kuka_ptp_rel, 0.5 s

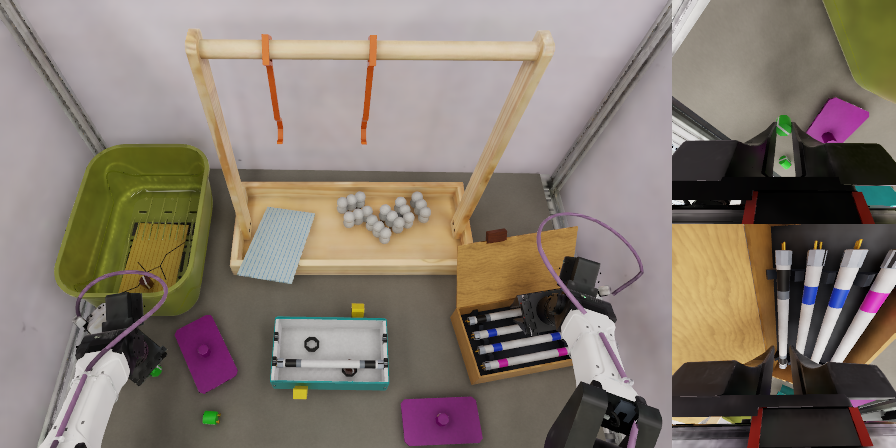R joints -20 95 65 -36 -1 61, 357 -400 80, 36 -11 -93, -93 -18 -34, 25. L joints 11 79 47 -42 -14 -42, 242 371 61, 20 29 -94, 81 -58 0, 23. Camera 4 -2 1050, 50 0 -86, 1 -100 1

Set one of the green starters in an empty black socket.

R: GRIP(24.9)
L: PTP_REL {A1 -0.04, A2 0.37, A3 0.51, A4 -0.37, A5 -0.06, A6 -0.01}
L: GRIP(0.3)
